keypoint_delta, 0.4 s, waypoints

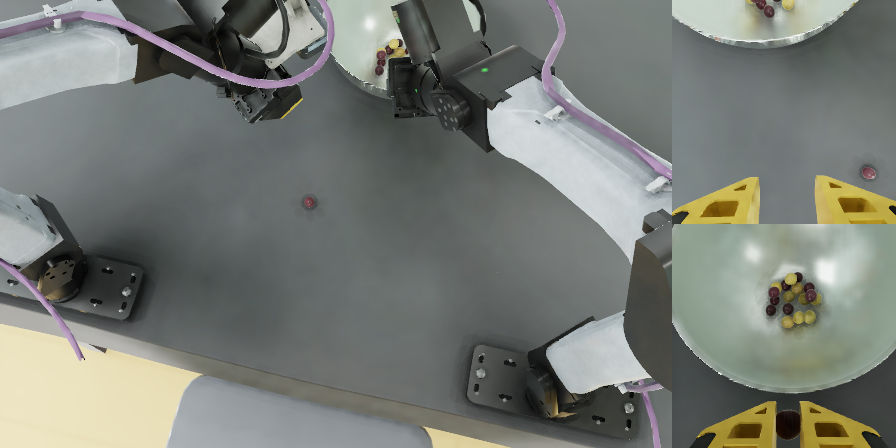R 101 723 452, -10 80 58, 99 5 10, 7. L -63 719 440, 40 88 28, 56 1 -83, 24. Camera 858, 0 94 35, 100 0 0

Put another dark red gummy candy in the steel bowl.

R490526614506530449494526455 L543545435487510461501510479
